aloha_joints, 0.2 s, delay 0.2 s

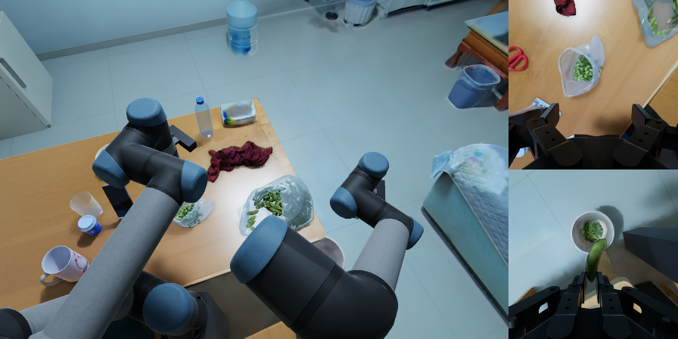R joints -225 -109 143 -124 -90 61, 298 -339 105, 0 0 -100, -96 28 0, 13. L joints -205 -116 116 -89 -89 18, 328 226 299, -2 2 -100, -68 -73 0, 85. Camera -116 11 1027, 55 -3 -84, -6 -100 0
[-3.580, -2.024, 2.029, -1.547, -1.560, 0.306, 1.00, -3.920, -1.901, 2.493, -2.163, -1.572, 1.065, 0.15]

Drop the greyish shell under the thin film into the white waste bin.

[-3.580, -2.024, 2.029, -1.547, -1.560, 0.306, 1.00, -3.936, -1.890, 2.488, -2.169, -1.575, 1.052, 0.15]
